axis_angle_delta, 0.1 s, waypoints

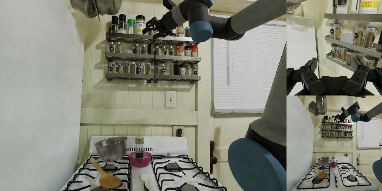R 504 188 658, 90 39 -19, 41 -91 3, 73. Camera -163 500 294, 92 -39 8, -39 -92 2

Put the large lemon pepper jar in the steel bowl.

position: -5.2 0.6 6.1; rotation: 0.55 -0.55 -0.63 4.0; gripper: 7.3
